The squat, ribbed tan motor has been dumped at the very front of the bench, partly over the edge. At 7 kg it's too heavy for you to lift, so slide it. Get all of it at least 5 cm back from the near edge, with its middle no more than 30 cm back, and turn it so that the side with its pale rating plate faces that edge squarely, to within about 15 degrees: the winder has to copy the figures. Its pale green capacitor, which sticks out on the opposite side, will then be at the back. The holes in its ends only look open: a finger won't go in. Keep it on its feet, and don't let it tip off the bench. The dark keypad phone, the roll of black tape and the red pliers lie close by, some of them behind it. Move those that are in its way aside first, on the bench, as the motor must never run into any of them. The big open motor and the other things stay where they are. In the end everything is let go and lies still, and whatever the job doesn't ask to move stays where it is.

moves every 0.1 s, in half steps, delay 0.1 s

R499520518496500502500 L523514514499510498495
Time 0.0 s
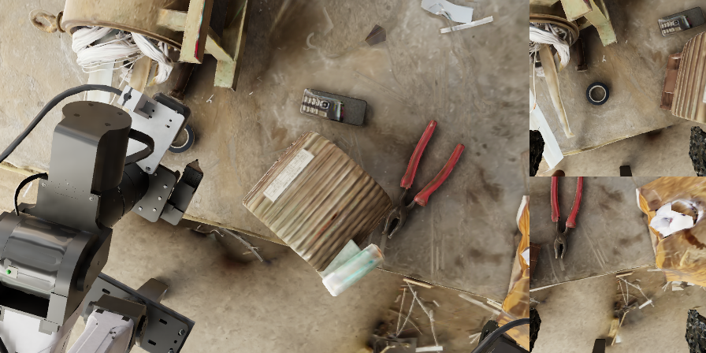C588 R576662202523589540588499452094 L467662263525588541587499450094

R497542538493500505500 L546528526501522497495
R499540538493502505500 L547528528501522497500
R503548547491504504500 L561532535502528495493
R507548551493508503500 L571528539503532492493
R505558561491508504500 L582532543504538489500
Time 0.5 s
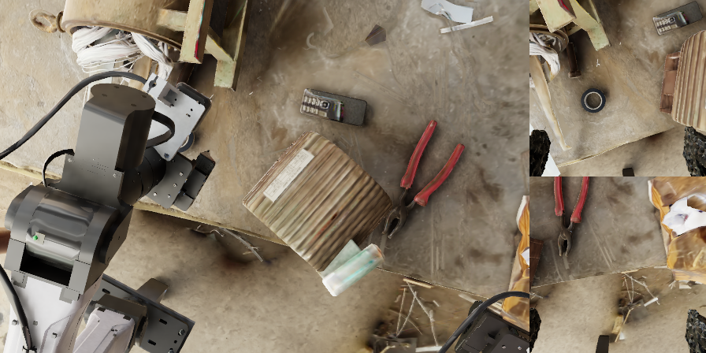C588 R575670208518592535589500454094 L472667267527589537582499443085

R506544545493508503500 L566524532502532490500
R507546547494508502495 L568526531504532489492
R506546550494508501495 L573526532504536489492
R502560560491508504500 L586534537503542488500
R505550546493508503500 L567528530502534490500
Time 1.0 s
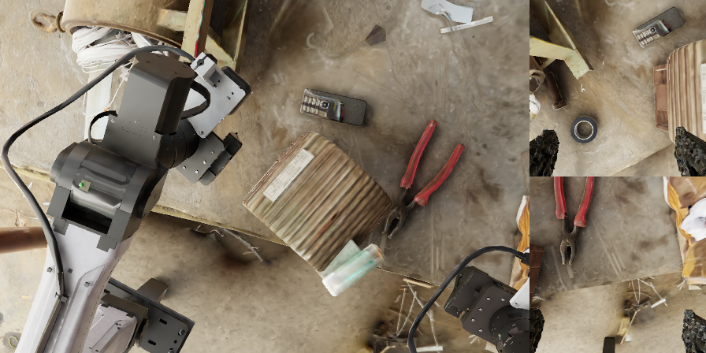C588 R574681219514595529589500454090 L484675275536588530570496428075

R505550546493508503500 L567526530503534488493
R504550549492508501500 L571524528505536487493
R500560561489506505500 L583534531505540487500
R503546547493506503500 L569526524503534488500
R506538550494506502500 L568522527505534487500
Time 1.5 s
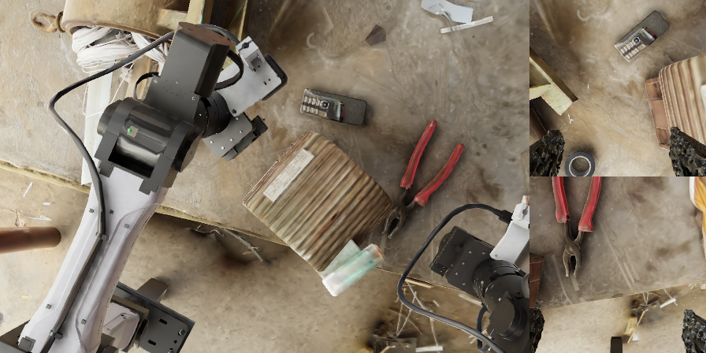C588 R573693227510597520588501453090 L493683280542588523558494419069

R507530556497506499500 L571520528507536486500
R503544568494506501500 L581528535506542484500
R502536554494506501500 L568516527505534487500
R502538549493506503494 L568516527506534484500
R503536553494506502494 L570516526508536483500
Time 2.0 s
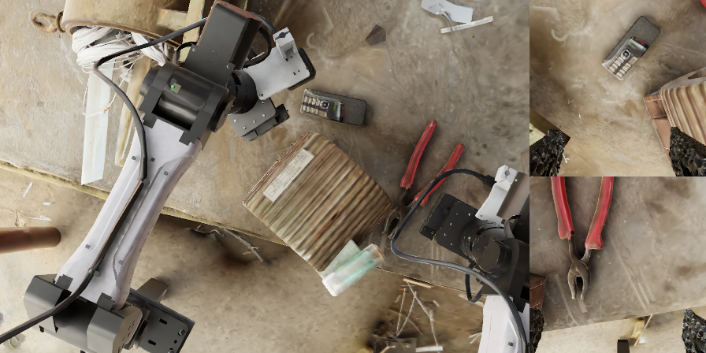C588 R573704237507599514588501452087 L503694286547587513542491410069

R501548563491506504500 L581526530507542482500
R498542545491506504500 L566522522504534485500
R491548539489506505500 L567526519503536486500
R486550534489506505500 L570524520504538485500
R482560545489504505500 L579530527504542483500
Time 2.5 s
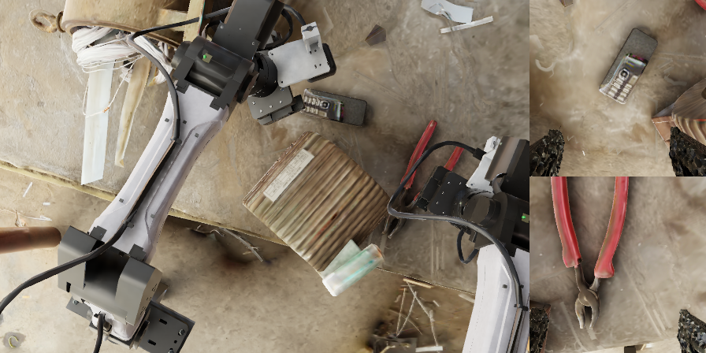C588 R573713246504599509587501450084 L512701291552585506527491404069

R484550529489504505500 L562526512501534487500
R481550521489504505500 L560534502499536487500
R480544520491506504500 L563536494499538487500
R477548523492506506500 L571540498498542486500
R481538517493504505500 L572556480494544487500
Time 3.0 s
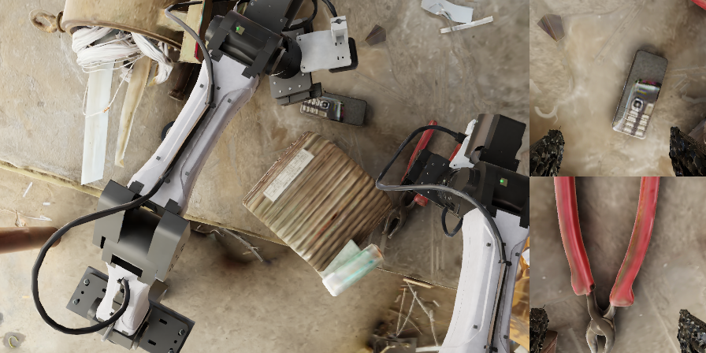C588 R570724251502600503587500450084 L522709297556583499508493401069

R489522509495504504500 L564560466493544488500
R495504504 L555552456492542491500
R498498505 L547534462493534490500
R497498503 L540522465493528490500
R497498503 L532518462493524490500
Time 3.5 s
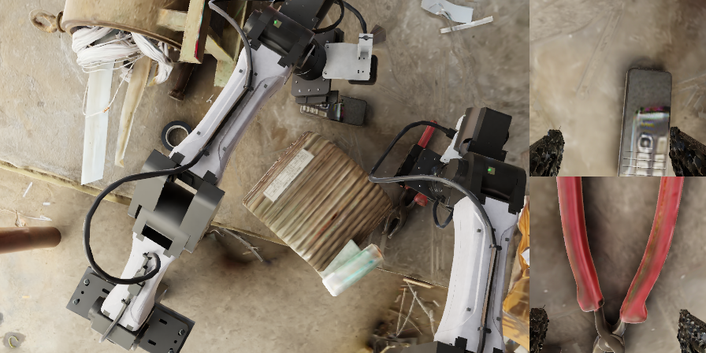C588 R568728253501600501586500449084 L532721295556582488487494401069

L529516466492522491500
R495504498 L527518467492520491500
R495506493 L526518469490518491500
R494506492 L521516469491516493500
R494500492 L522512471491516493500
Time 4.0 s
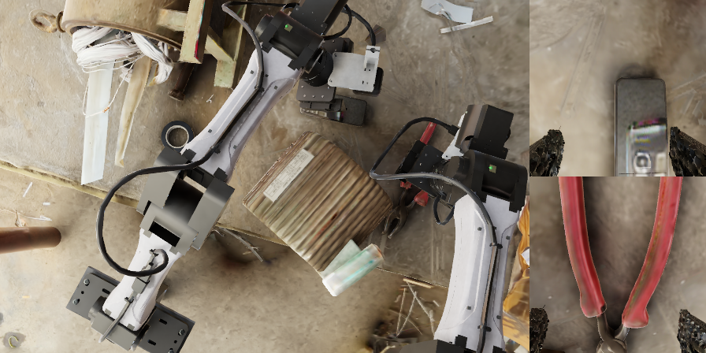C588 R569728254501600502585500448084 L535725292556581483478494403069

R495498493 L522512471491514493500
R495498493 L522512471490514491500
R497498497 L519508472491512493500
L516504476491510493500
L513504479491508493500
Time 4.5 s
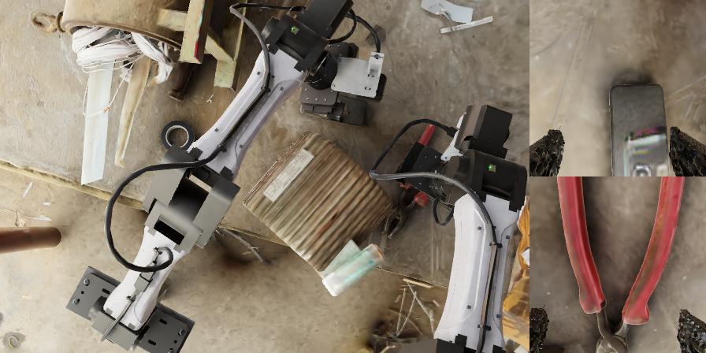C588 R568728253500600501585500448084 L537727291556581481474495404069

L513502479489508494500
L513502479489506494500
L511502480489506494500
L508502479489506496500
L506500484492504497500
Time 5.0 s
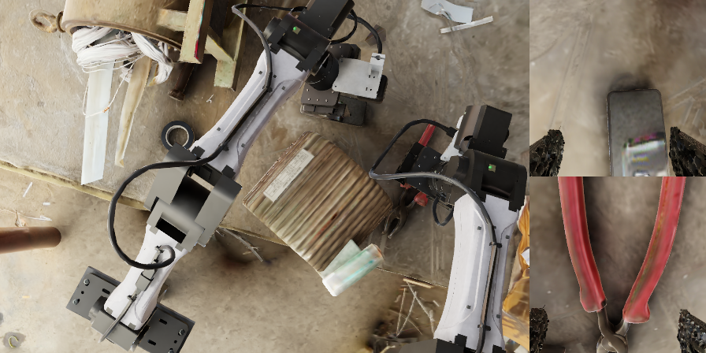C588 R568728253500600501586500448084 L538728289557579478472493404069

L502498490
L500498496
hold
hold
hold
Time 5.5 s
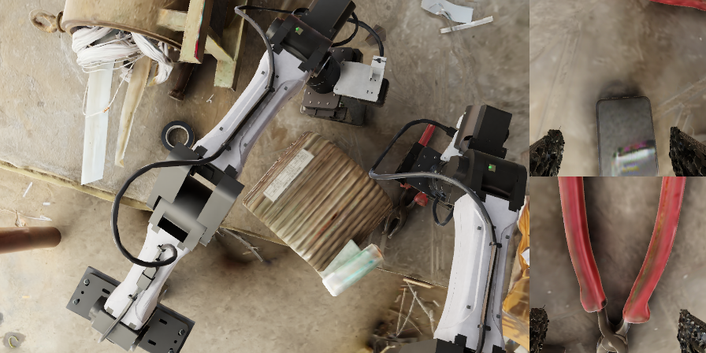C588 R568728253500600501586500448084 L539727288558578475471491405069

hold
R498504496 L497504497
R498510494 L495508493503500501500
R496514491501498497500 L494510492
R495518489 L493512490
R497518493 L498502494508500499500
R502508499507500495500 L500496496510500498500
R504504505509500496500 L503488501511498495500
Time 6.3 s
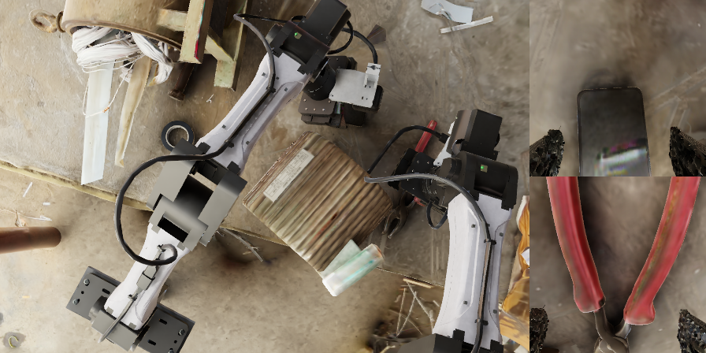C588 R566732250499600497586499449084 L537734285555578471471486405069

R504504505509500496500 L504482505513498494500
R505502507509500496500 L504476509513498494500
R505504507509500496500 L502478510514498496500
R506504508509500496500 L501484508512498497500
R505506507509500496500 L501486508510498498500
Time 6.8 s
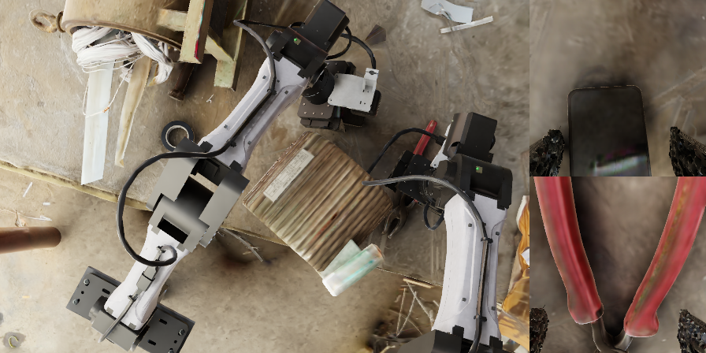C588 R566735250499600497586499449084 L537736284556578472470487405069

R505508507509500496500 L499490507510498498500
R505510507507500497500 L499496507508498499500
R506508508507500497500 L498500505509498500500
R506510508507500497500 L497502503507498501500
R505516507507500497500 L495506504507498501500
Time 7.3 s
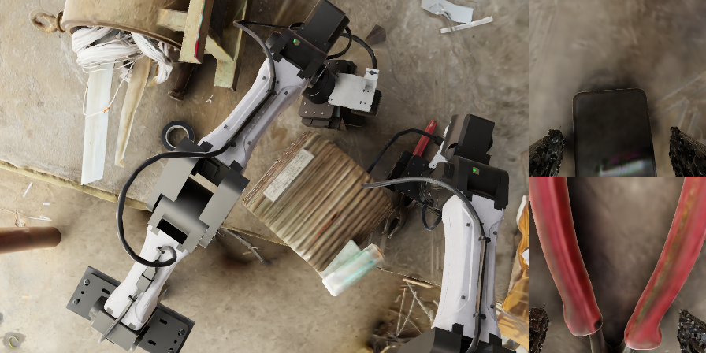C588 R566737250500600498586499449084 L538736285558577473470489405069

R500500500500500500500 L500500500500500500500
R500500500 L500500500
hold
hold
R498504496498500501460 L500502500500500500460
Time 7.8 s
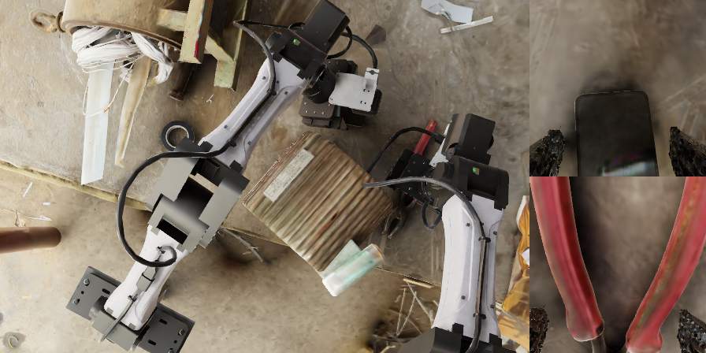C588 R567737251500600499586500449084 L538736285558577473470490405069

R498504496498500501460 L500502500500500500460
R498504496498500501477 L500502500500500500479
R497504497498500501484 L500502500500500500482
R498504496498500501484 L500502500500500500482
R498504496500500500484 L500502500500500500482
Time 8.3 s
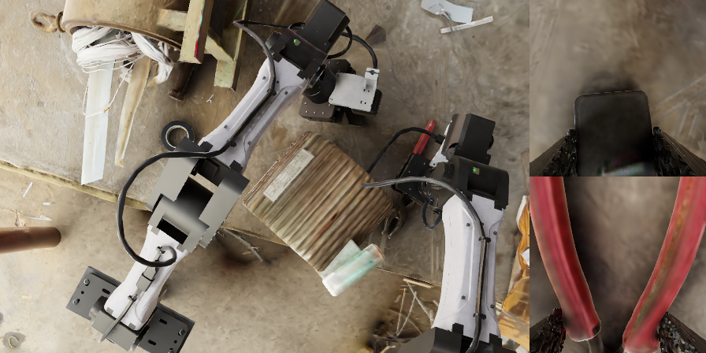C588 R567737251500600499586499449060 L538736285558577473470489405048

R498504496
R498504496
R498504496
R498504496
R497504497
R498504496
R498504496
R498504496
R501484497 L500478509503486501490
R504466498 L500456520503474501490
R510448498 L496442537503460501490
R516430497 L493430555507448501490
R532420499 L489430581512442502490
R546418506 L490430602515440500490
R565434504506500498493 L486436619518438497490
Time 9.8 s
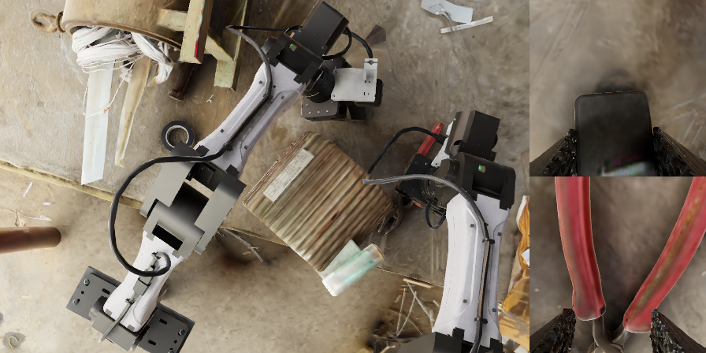C588 R566731251498600498586500449047 L538735288559578481489485402048

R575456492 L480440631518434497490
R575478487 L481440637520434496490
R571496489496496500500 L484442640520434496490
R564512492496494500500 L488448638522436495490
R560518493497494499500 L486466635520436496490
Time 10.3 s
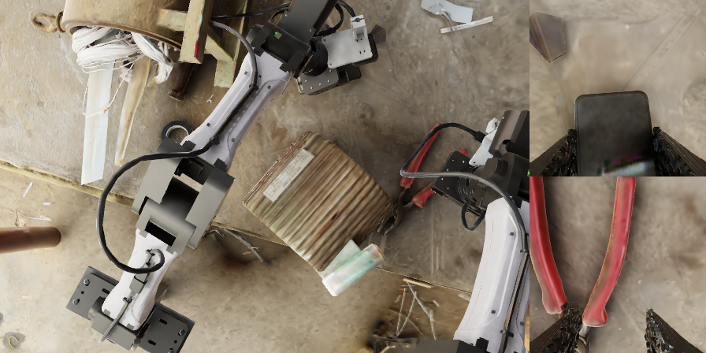C588 R579726251499600500585501447044 L535731305560580504522489403048

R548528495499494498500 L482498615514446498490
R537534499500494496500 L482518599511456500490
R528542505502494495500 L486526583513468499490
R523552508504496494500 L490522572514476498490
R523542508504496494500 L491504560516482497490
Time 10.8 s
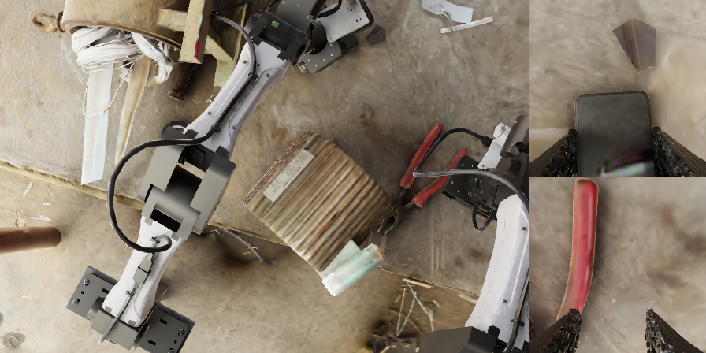C588 R583732249497600497585501448044 L534736317557580518542490410048

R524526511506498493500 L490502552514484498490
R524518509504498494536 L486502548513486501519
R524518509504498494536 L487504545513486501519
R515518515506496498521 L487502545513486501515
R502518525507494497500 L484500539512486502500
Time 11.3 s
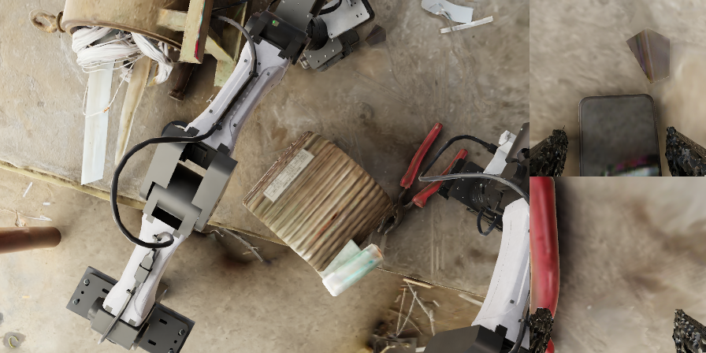C588 R586734246498600495584499446078 L535736320558579521543492410065

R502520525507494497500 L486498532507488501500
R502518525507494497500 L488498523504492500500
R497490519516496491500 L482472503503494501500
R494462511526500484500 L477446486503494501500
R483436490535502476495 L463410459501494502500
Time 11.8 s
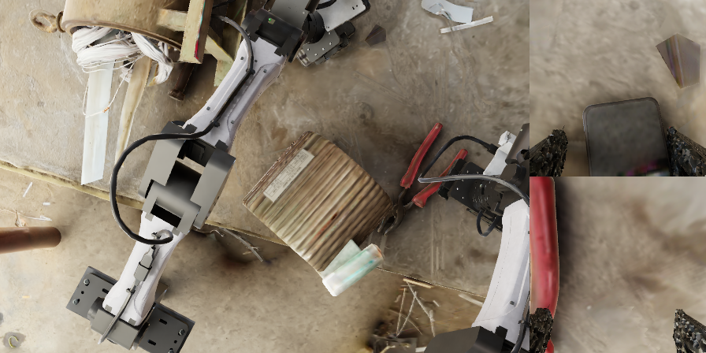C588 R586734245500600498584499446079 L533737324557578527548495412065

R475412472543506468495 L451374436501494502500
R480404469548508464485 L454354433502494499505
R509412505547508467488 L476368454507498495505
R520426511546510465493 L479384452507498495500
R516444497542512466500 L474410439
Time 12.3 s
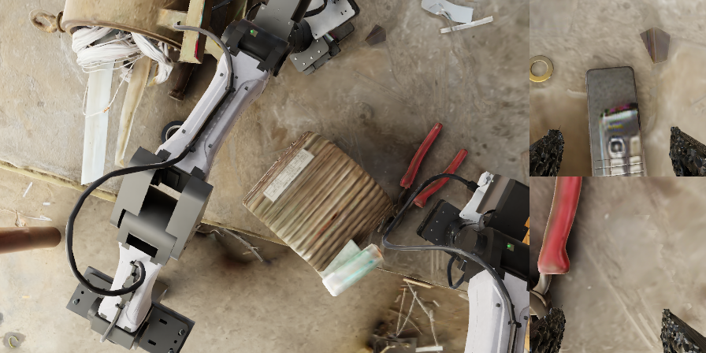C588 R576725235509599514584501445063 L525721317554578531552498415069

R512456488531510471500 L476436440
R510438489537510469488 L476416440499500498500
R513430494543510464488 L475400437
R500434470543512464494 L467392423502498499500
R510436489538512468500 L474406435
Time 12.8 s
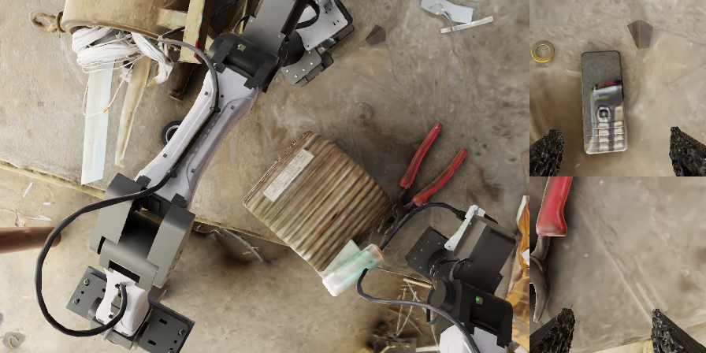C588 R570725224516596523582499443051 L520715310552580531554497416069

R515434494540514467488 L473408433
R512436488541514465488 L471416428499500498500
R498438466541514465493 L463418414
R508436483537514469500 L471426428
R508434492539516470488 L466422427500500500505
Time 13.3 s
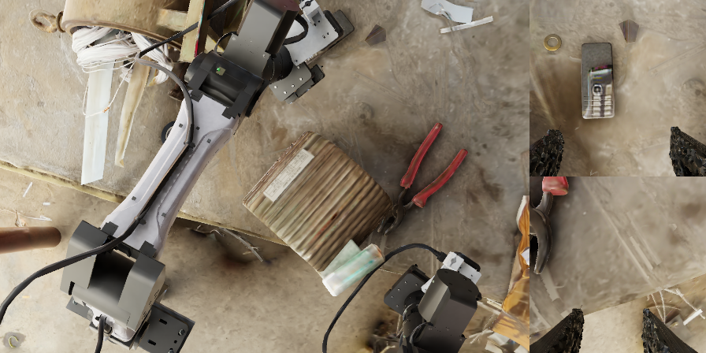C588 R563720212529588537581499441040 L515700301551579534557499418069

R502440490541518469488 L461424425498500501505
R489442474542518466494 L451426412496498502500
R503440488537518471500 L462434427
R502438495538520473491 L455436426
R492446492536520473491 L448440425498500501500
